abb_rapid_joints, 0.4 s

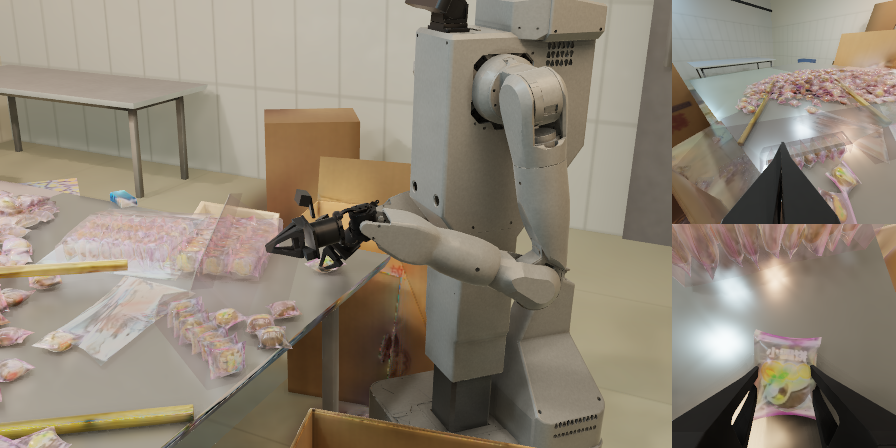R joints 39 6 3 126 -29 -31 -52, 298 -275 22, 47 -47 -75, -70 -72 1, 53. L joints -9 5 -10 -123 4 33 -9, 570 147 264, 98 -7 -17, -7 -100 0, 0. Camera 971 1634 876, -32 -88 -34, -94 35 0
T_ROB_R: MoveAbsJ [39.2,6.3,3.2,126.1,-28.9,-31.0,-52.2], vmax, fine, tool0;
T_ROB_R: g_MoveTo 53.2;
T_ROB_L: MoveAbsJ [-9.2,4.6,-9.8,-123.2,4.4,33.3,-8.7], vmax, fine, tool0;
T_ROB_L: g_MoveTo 0.0;

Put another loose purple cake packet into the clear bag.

T_ROB_R: MoveAbsJ [39.2,6.5,3.3,127.5,-28.9,-32.3,-52.7], vmax, fine, tool0;
T_ROB_R: g_MoveTo 50.4;
T_ROB_L: MoveAbsJ [-8.9,4.8,-9.6,-123.4,4.6,33.9,-8.3], vmax, fine, tool0;
